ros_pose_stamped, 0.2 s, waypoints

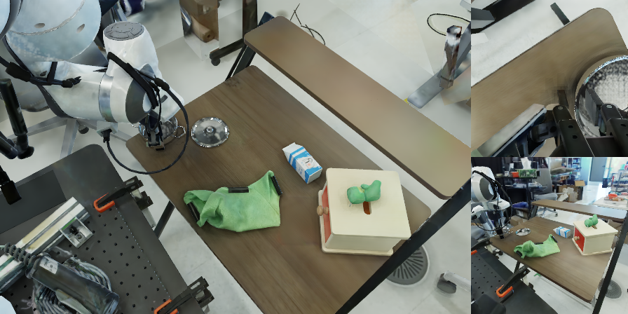R 452 259 21, 0 0 -100, 41 91 0, 26. Camera 324 -296 791, 29 45 -84, 84 -54 0
pose: {position: {x: 0.4515, y: 0.2595, z: 0.0214}, orientation: {x: 0.207, y: 0.978, z: 0.001, w: 0.001}}
gripper: {position: 0.0260}

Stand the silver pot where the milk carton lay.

pose: {position: {x: 0.4500, y: 0.2581, z: 0.0231}, orientation: {x: 0.204, y: 0.979, z: -0.002, w: -0.002}}
gripper: {position: 0.0002}
